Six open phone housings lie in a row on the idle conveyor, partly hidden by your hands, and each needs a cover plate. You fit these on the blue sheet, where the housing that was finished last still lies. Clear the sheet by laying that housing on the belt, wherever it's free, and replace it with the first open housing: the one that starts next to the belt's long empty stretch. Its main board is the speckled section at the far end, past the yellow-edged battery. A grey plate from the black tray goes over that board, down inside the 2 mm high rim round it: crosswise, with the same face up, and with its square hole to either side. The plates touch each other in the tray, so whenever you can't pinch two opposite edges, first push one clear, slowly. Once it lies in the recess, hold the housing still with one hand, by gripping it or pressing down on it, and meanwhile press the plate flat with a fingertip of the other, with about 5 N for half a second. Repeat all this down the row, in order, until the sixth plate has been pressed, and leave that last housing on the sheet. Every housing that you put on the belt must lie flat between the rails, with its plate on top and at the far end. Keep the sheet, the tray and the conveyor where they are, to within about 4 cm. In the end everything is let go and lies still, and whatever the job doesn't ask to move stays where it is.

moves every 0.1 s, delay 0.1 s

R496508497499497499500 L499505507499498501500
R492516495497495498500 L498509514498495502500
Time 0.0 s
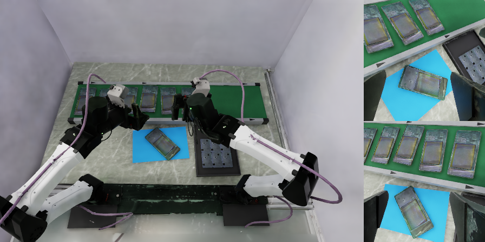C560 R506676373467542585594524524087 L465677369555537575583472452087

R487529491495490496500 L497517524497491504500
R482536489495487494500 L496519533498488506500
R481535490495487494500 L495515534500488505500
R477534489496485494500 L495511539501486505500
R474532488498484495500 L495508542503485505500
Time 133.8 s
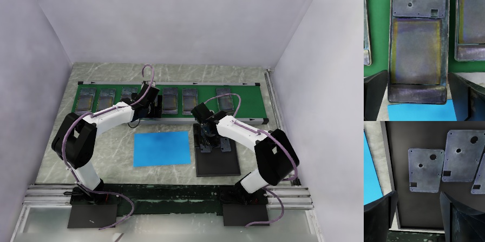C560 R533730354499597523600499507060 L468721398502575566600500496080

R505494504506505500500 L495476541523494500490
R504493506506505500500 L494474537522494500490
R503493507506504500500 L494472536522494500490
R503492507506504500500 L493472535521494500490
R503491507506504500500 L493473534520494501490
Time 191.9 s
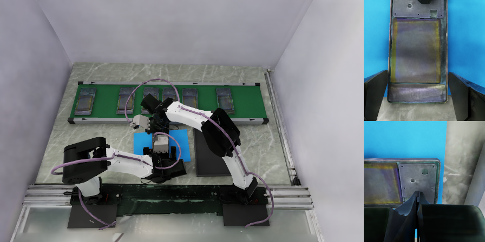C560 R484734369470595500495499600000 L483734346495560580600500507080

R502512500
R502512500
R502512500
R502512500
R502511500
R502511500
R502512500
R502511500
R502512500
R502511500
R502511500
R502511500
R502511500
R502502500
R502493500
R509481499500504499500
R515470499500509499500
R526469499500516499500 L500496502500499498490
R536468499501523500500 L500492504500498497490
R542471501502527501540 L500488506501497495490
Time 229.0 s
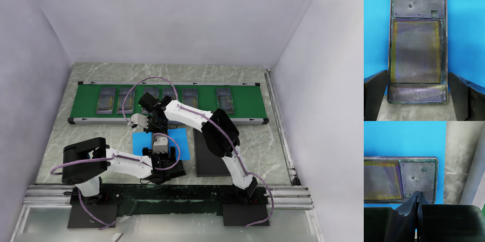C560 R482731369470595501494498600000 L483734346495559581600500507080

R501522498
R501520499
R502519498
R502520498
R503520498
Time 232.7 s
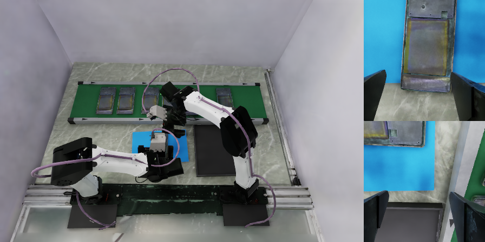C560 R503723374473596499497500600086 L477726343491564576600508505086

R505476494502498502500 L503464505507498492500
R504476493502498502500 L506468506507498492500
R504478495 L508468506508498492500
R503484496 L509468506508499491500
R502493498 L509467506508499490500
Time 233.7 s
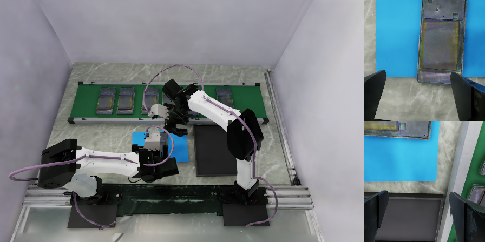C560 R504716372471596500495499600086 L473721341490564576599509505086

R499503502 L514474509508499490500
R498502502 L514474509508499490500
R498502502 L512476508508499491500
R498502501 L508482508507498494500
R499502502 L502491506506498498500
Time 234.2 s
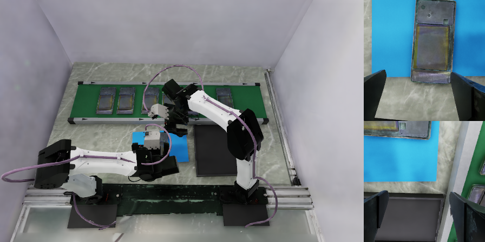C560 R504716372471596500495499600086 L476715342495562578600501506086

R499502502 L499497505504499500500
R499502502 L498500503
R498501501 L499501501
R498499501 L499502500
R498499502 L499503500
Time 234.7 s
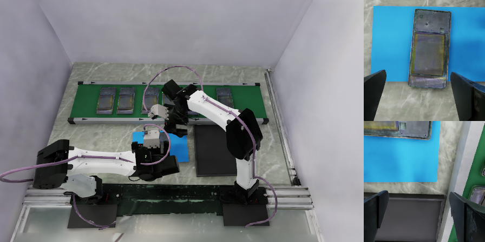C560 R504717372471596499495499600086 L476714343494559580600500507086

R499499502 L499503499
R499499502 L499503499
R499499502 L500503499
R499499501 L500503499
L499503499
L499503499
L499503499
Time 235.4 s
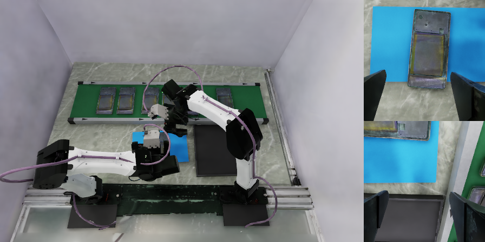C560 R504717372471596500495499600086 L476714343495559581600499507086

L499502499
hold
hold
hold
hold
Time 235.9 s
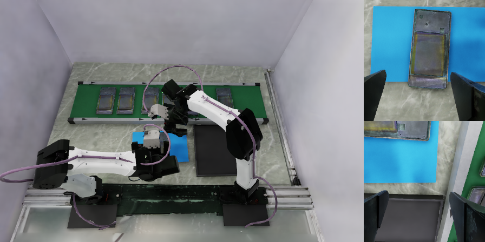C560 R504717372471596500495499600086 L476714343495559580600500507086

hold
hold
hold
hold
hold
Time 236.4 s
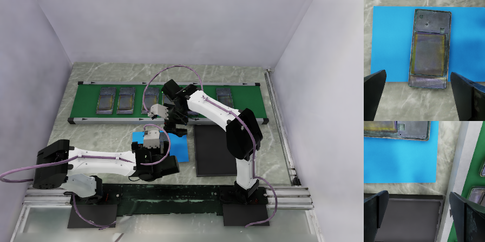C560 R504717372471596500495499600086 L476714343495559580600500507086

hold
hold
hold
hold
hold
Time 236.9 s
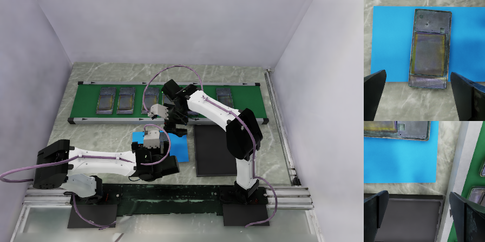C560 R504717372471596500495499600086 L476714343494559580600500507086

done
